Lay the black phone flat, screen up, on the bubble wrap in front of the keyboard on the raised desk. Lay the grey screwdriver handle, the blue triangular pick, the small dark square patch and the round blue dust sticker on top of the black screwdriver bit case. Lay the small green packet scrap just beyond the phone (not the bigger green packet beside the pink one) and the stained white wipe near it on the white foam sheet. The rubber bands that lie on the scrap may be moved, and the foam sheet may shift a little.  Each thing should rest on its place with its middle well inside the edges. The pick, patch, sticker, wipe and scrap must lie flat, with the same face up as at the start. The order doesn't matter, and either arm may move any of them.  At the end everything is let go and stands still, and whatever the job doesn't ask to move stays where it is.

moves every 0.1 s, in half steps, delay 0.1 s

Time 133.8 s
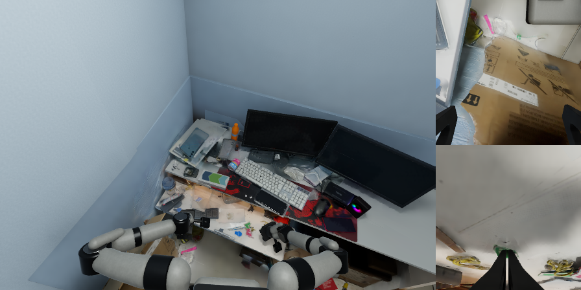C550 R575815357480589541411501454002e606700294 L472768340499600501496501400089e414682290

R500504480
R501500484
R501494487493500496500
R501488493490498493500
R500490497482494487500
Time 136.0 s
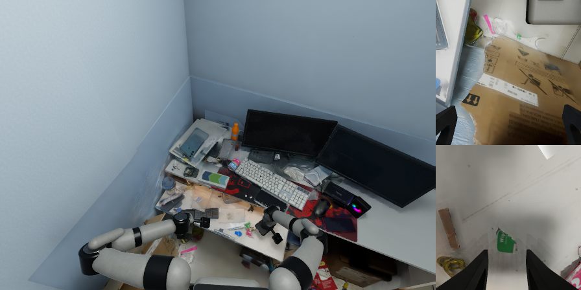C550 R575813354500600500418501442034e593700308 L472768340499600501496501400089e414682290

R500506500500492500500
R499506501500492500500
R496508501
R496510501
R497510500
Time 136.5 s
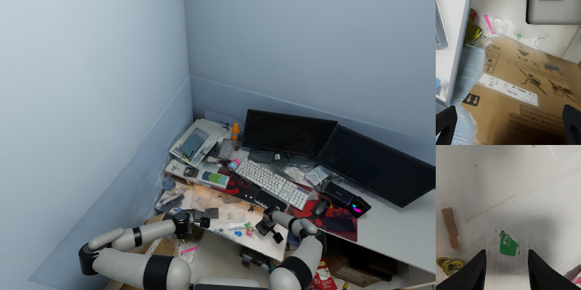C550 R575814355501600500421501439035e592700308 L472768340499600501496501400089e414682290

R497508500e486498509
R496506501e486496509
R494504503
R494504506
R494506503
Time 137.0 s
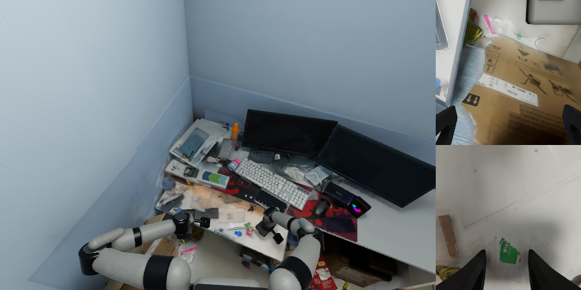C550 R576815354501600500421501439035e591700309 L472768340499600501496501400089e414682290

R493506501
R492504503
R493506501
R493506501
R494504503
R493504504
R492506503
R493506501
R493506501
R492506503
R492504503
R493506501
R493504504
R493504504501498501495
R493506501501498501495
R493506501503498500492
R493504501503498500492
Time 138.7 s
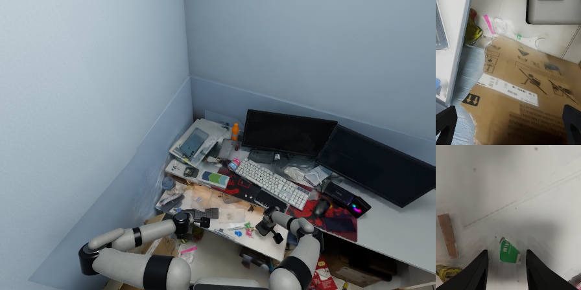C550 R576815355500600500421500439029e590701309 L472768340499600501496501400089e414682290

R496504501501498499492
R497506503501498499492
R497504503501498499492
R499504501503500500492
R499504501503500500493
